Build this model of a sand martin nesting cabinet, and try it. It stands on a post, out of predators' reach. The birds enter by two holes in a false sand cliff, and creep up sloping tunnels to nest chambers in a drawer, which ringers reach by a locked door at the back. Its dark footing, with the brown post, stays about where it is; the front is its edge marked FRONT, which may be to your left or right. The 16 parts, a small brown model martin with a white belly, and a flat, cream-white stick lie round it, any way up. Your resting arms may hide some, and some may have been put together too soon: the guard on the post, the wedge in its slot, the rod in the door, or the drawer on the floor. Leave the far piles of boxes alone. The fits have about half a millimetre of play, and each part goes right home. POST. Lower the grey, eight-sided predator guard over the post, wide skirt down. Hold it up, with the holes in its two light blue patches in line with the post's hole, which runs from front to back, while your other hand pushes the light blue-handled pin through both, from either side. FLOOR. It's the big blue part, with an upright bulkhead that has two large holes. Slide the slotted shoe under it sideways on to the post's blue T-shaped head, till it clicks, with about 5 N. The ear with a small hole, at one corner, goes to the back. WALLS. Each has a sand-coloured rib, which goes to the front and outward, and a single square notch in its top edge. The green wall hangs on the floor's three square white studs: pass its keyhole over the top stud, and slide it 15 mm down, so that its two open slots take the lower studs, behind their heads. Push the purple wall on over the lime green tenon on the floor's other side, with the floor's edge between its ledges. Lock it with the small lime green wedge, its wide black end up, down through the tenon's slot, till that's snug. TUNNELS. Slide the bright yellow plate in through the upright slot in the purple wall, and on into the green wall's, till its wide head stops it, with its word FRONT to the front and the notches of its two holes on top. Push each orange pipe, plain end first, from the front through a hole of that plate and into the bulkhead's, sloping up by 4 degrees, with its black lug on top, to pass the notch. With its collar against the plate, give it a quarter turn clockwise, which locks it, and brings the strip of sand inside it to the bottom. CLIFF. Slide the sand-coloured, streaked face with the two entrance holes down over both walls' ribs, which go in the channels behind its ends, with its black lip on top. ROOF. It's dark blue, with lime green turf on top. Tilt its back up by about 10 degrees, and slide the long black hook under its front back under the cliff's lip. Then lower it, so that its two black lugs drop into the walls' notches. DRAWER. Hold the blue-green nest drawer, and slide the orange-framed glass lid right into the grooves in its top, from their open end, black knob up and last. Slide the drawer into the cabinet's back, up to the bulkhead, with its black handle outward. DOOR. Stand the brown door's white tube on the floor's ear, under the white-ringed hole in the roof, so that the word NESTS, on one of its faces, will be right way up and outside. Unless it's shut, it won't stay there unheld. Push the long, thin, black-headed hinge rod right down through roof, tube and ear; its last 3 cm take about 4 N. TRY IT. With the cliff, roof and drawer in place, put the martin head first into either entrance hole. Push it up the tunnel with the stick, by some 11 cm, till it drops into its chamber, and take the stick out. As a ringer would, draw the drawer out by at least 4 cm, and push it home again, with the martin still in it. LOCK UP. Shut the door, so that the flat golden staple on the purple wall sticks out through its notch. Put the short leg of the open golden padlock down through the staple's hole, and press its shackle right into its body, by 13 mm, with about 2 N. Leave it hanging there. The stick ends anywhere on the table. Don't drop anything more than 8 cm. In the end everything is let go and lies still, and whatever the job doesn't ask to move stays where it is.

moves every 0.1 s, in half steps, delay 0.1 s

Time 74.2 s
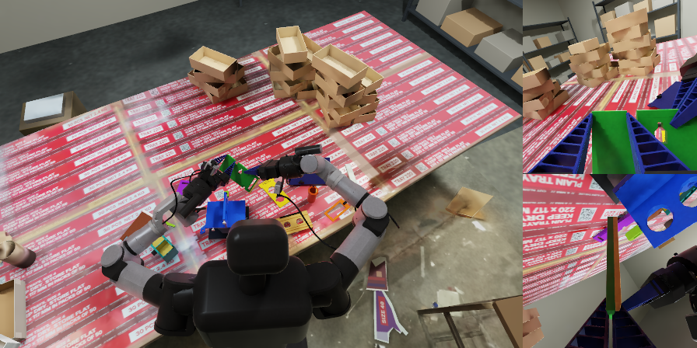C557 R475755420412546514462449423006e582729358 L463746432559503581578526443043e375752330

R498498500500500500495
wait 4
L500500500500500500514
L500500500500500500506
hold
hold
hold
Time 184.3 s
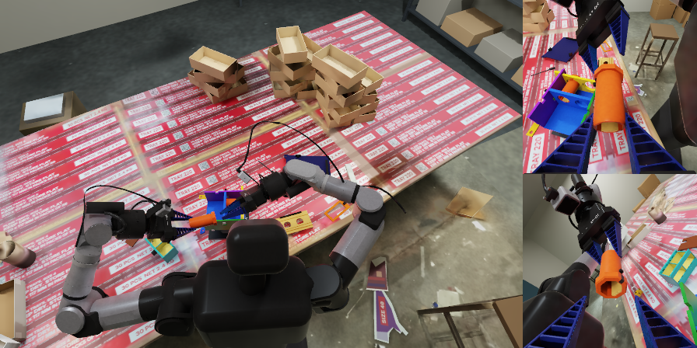C557 R458731361410508458476572565062e577718360 L438731354585547524529497404038e362734290

R482502495
R486502493
R492502495
R492502495
R490502495
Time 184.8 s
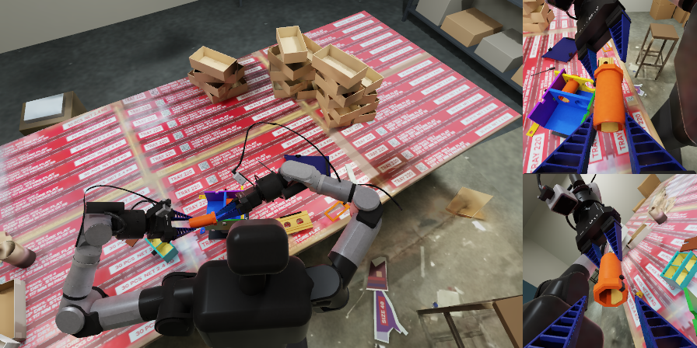C557 R454732360410508458476572565062e575718361 L438731354585547524529497404038e362734290

R490502493
R490502493
R492502495
R496502498498498500460
R498502498498500500460
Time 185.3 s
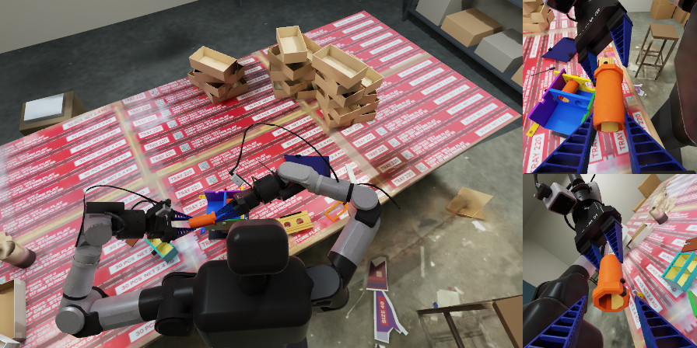C557 R452732359410508458476572565055e574718361 L438731354585547524529497404038e362734290

R500500500498500500460
R500500500498500500460
R500500500498500500460
R500500500498500500460
hold
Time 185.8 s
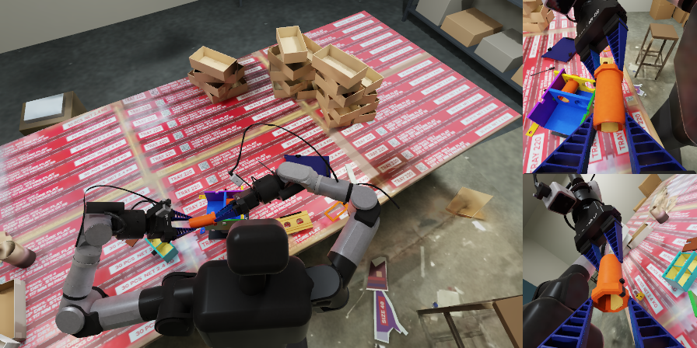C557 R452732359410508457476572564044e574718362 L438731354585547524529497404038e362734290

hold
hold
hold
L500500500500500500521
L500500500500500500521
L500500500500500500518
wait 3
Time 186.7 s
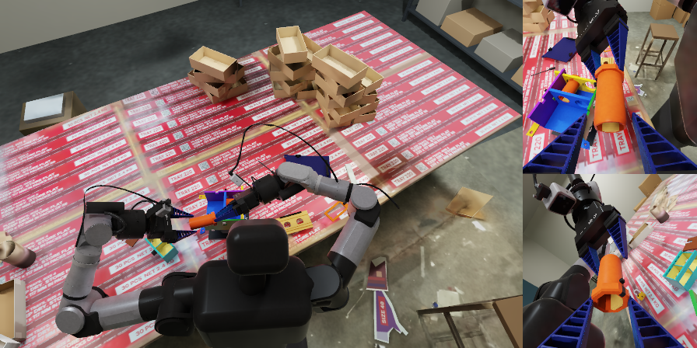C557 R452732358410507457476573564044e574718362 L438731354585547524529497404057e362734290

hold
L484492495
L469482490
R502518504516504507490 L455472489
R503538510529510514490 L449468486
R509536515531512516490 L468480494
R513524515529512516490 L490492499
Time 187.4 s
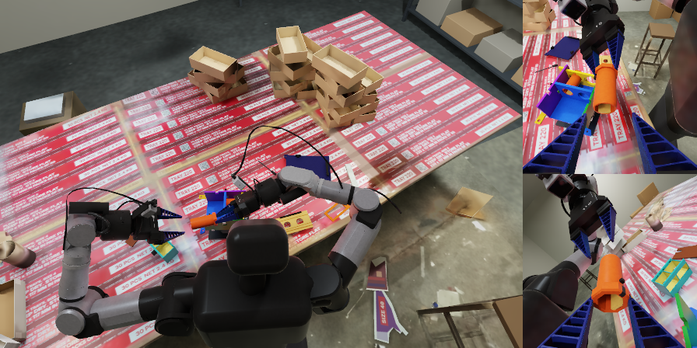C557 R453737360408507462474561575044e577721360 L429726352585548524529497404057e362734289

R520510523527516518490
R528502528527518520490
R540490535527520518490
R549484538525522518490
R558480536521522516490
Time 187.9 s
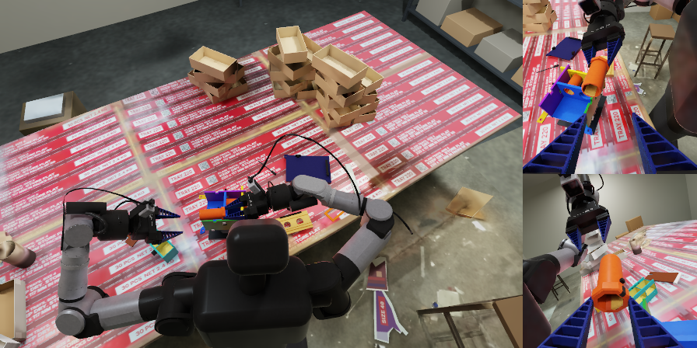C557 R460738368402499478479534592044e587728353 L429726352585547524529497404057e362734289

R562482532517520511490
R550484528515516509490
R553490522518514507490
R563492516520514505490
R561494516518514503490
